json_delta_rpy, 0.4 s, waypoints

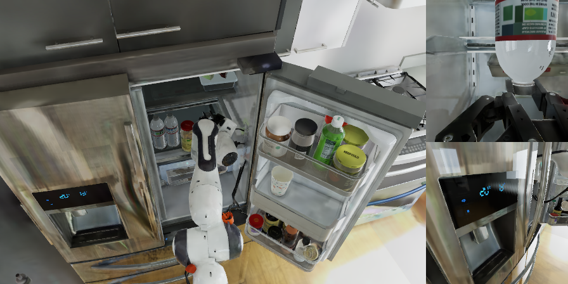R 865 -148 212, 98 7 -16, -7 100 0, 29. Camera -257 52 1235, 67 -13 -73, -20 -98 0

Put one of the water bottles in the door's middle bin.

{"arm": {"position": {"x": -39.6, "y": 5.8, "z": 24.0}, "rotation": {"roll": -0.3, "pitch": -0.6, "yaw": 1.6}, "grip": 0.00}}
